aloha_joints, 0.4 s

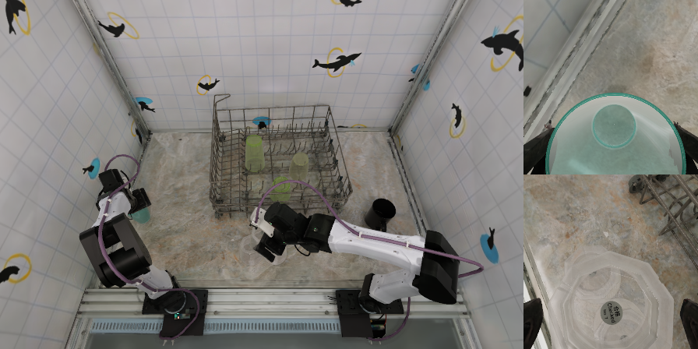R joints 65 79 57 -31 1 0, 163 24 164, 29 54 -79, 90 -44 3, 95. L joints 30 89 54 -26 -1 0, 311 495 92, 41 26 -88, 52 -85 -1, 76. Camera -171 15 971, 57 2 -82, 0 -100 -2
[0.523, 1.548, 0.937, -0.462, -0.013, 0.004, 0.79, 1.128, 1.371, 0.995, -0.533, 0.020, -0.006, 0.99]

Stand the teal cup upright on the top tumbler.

[0.496, 1.417, 1.026, -0.759, 0.054, 0.084, 0.74, 1.130, 1.283, 1.067, -0.737, 0.024, -0.008, 1.00]
